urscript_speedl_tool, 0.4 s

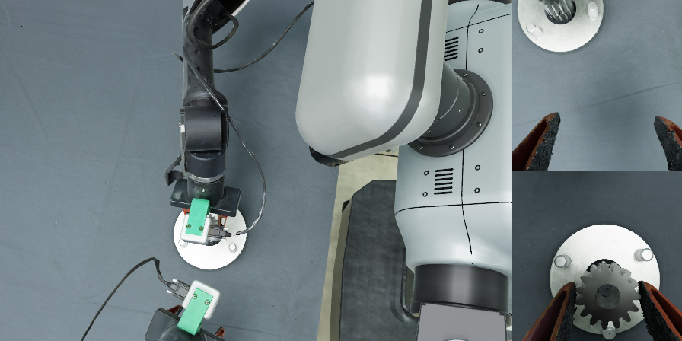R -84 898 195, -8 91 -41, -98 0 18, 42. L -89 853 24, 18 91 38, 90 0 -43, 66. Camera 991, 0 95 31, 100 0 0

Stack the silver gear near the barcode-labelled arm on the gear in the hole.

speedl(in_tool([-0.008, -0.002, 0.011, 0.00, 0.00, 0.00]), a=5) # right
rq_move(172) # right
speedl(in_tool([0.000, 0.000, 0.000, 0.00, 0.00, 0.00]), a=5) # left
rq_move(70) # left
